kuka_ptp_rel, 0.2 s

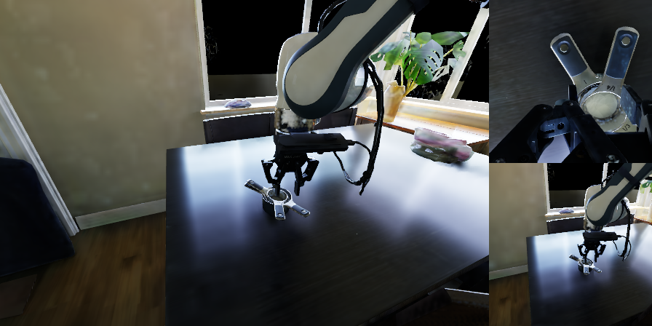R joints 11 36 3 -107 -1 141 37, 605 163 84, -4 2 -100, 38 93 0, 47. Camera 284 461 382, 79 -42 -45, -47 -88 0

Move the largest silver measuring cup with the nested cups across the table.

PTP_REL {A1 -2.27, A2 -1.30, A3 2.14, A4 -3.37, A5 -2.99, A6 2.58, A7 -10.82}
GRIP(47.0)
